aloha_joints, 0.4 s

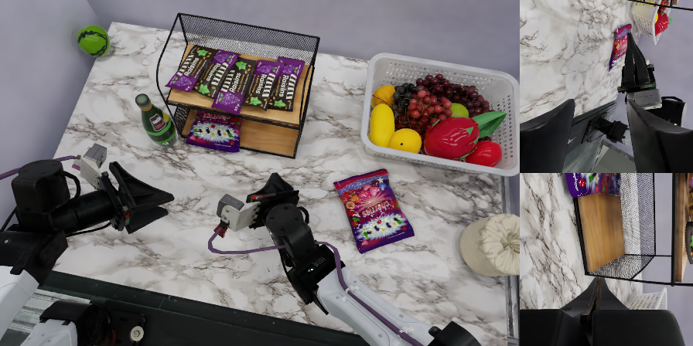R joints 49 99 44 33 12 -64, 358 -8 109, 75 53 -38, 51 -11 85, 0. L joints 4 56 32 -17 43 -59, 254 190 161, 60 -63 -49, 34 -35 87, 56. Camera 134 -29 779, 32 7 -94, 18 -98 -1
[0.062, 0.981, 0.558, -0.293, 0.748, -1.036, 0.65, 0.857, 1.729, 0.762, 0.579, 0.201, -1.109, 0.00]

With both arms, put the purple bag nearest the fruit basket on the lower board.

[-0.557, 1.201, 0.489, 0.323, 0.149, -1.501, 0.64, 0.407, 1.456, 0.715, 0.150, -0.294, -0.732, 0.00]
